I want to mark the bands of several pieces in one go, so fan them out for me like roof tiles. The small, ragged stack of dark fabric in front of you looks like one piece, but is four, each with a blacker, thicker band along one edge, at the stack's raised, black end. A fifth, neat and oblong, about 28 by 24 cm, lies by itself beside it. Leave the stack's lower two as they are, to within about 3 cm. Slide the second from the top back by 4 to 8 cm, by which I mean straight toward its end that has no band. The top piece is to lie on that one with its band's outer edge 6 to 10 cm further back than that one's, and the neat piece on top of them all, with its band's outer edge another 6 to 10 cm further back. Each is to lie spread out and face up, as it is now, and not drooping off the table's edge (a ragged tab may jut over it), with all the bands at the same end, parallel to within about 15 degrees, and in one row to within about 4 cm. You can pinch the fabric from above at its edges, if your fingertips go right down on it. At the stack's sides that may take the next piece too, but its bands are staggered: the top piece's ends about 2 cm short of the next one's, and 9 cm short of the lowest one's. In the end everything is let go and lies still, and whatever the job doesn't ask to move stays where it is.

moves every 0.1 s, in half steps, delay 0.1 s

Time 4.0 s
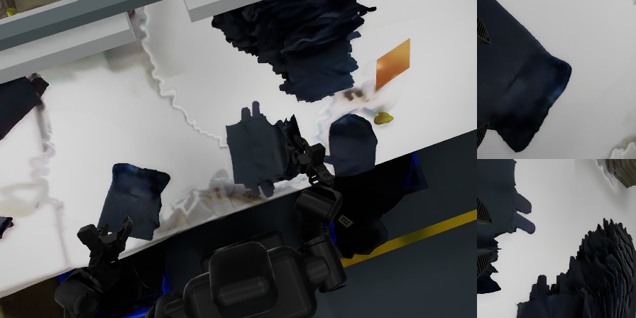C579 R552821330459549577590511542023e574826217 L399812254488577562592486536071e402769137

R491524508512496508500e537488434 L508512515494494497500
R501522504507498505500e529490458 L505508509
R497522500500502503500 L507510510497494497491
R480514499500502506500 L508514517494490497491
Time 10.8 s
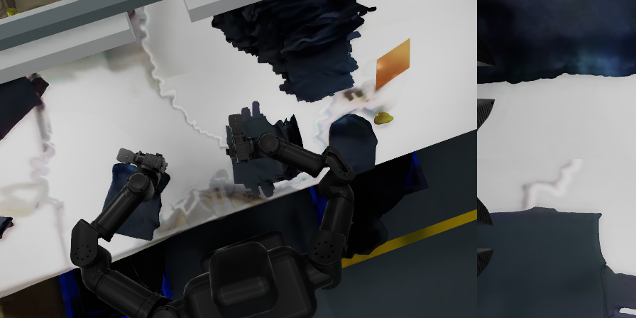C579 R503849322495599510598503518022e584789286 L425850302494600501530501595032e397769224

R497504503493500495500
R497504503493500495500e489466521
R494504503493500495500e490458525
R501502507495500494500
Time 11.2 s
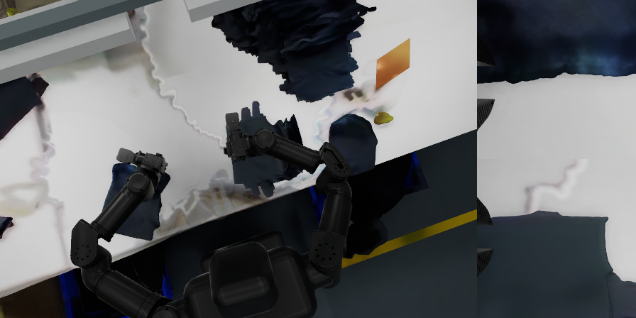C579 R502850321498600504598502519022e580785288 L425850302494600502530500595032e397769224

R498504504493502495500
R496504501493500495500
R500502503e491466517
R501502504e499468514
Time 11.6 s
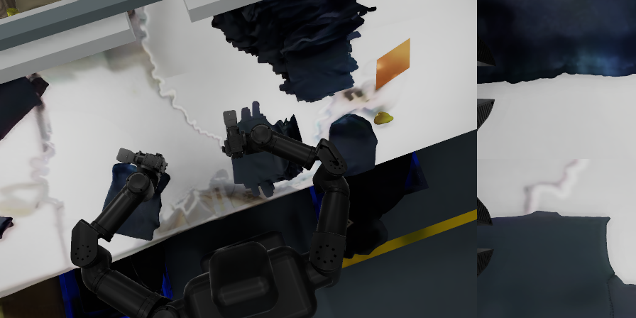C579 R500851320499600499598501519022e578782290 L425850302494600502530500595032e397769224

R509498510
R503500503
hold
R503500503
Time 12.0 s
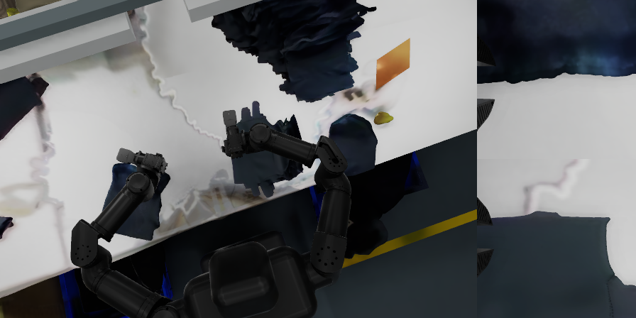C579 R501851321500600500598500519022e578779292 L425850302494600501530501595032e397769224

hold
R501502501 L499502499
R499502499 L497504497
R499502499 L496506498499502501500
R497504497e497470511 L497508500
R496504496499500499500e496464514 L497508500
L501506499
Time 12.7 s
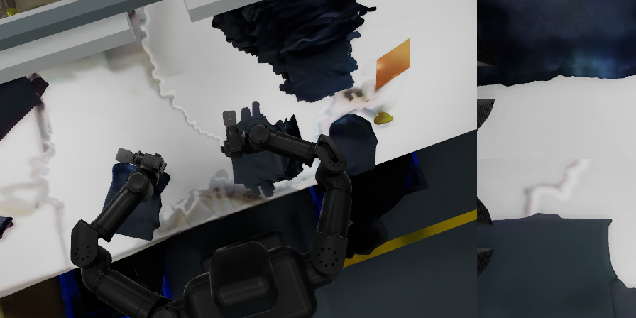C579 R501851321500600500598500518022e578777293 L423851302493600501530501595032e397769224

R500504500 L501506499
R499508499 L503508500
R499508499e497482506 L503510500
R499510499e497478508 L503510500
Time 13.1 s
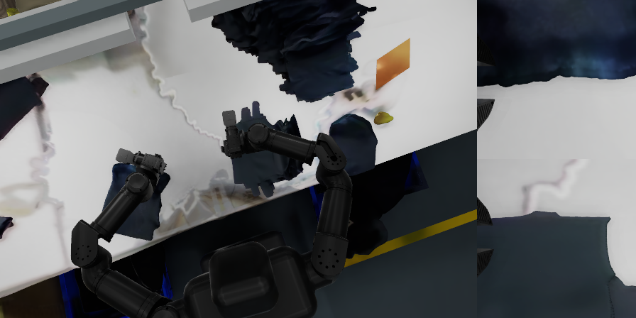C579 R501853320500600499598500518022e578774294 L423852302493600501530501595032e397770224

R503506503 L503508500
R501506499 L503508500
R499506499 L506508500
R499508499 L506510500
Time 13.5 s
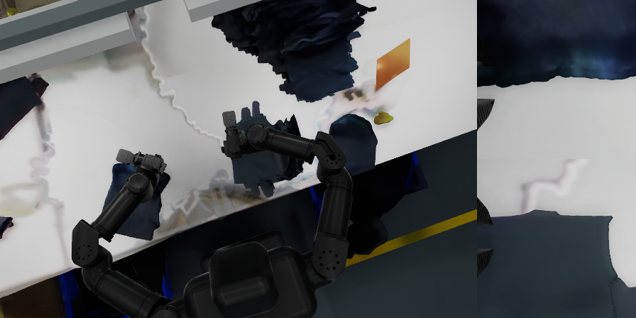C579 R501853321501600500598499518022e577772294 L423853302493600501530501595032e397770224

R499510499 L503510500
R500510497e496488504 L503508500
R500510497e497486506 L503508500
R501506501 L504508502e503514497
